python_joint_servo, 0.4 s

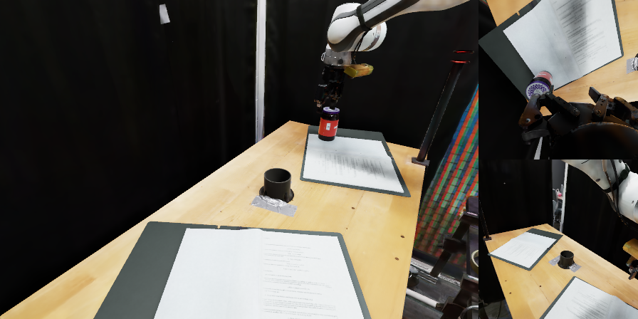R joints -21 42 0 -77 4 121 -17, 693 -260 154, 4 5 -100, 14 99 5, 88. Camera 358 661 474, 55 -67 -50, -77 -63 -1
arm.servo_j([-0.374, 0.740, -0.004, -1.352, 0.076, 2.112, -0.292])
arm.gripper.move(0.088)

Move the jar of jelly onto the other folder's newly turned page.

arm.servo_j([-0.436, 0.800, 0.002, -1.235, 0.066, 2.112, -0.449])
